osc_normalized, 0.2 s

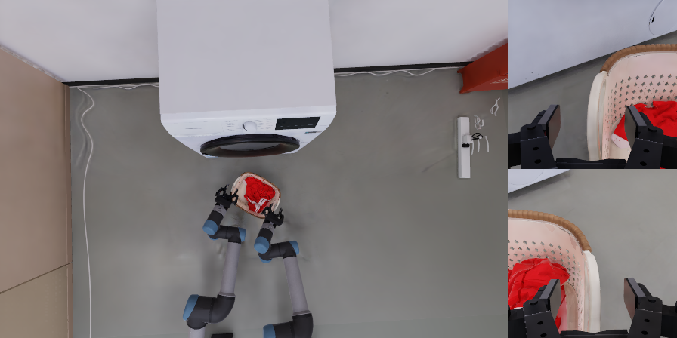R 887 -134 186, 60 -37 -71, -53 -85 0, 51. L 1018 127 189, 72 -40 -57, -48 -87 0, 51. Camera 1030 -2 1649, 7 -1 -100, -5 -100 0

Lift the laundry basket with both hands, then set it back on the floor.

[0.020, -0.012, -0.024, 0.000, 0.000, 0.000, -0.19, 0.015, -0.009, -0.021, 0.000, 0.000, 0.000, -0.20]
